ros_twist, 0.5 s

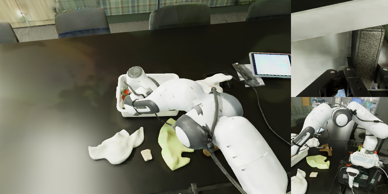R 712 321 33, 20 -6 -98, 28 96 0, 30. Camera -43 373 1073, 61 -7 -79, -11 -99 0

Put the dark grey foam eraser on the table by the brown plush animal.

twist: {linear: {x: -0.017, y: 0.005, z: 0.096}, angular: {x: 0.00, y: 0.00, z: 0.00}}
gripper: {position: 0.000}
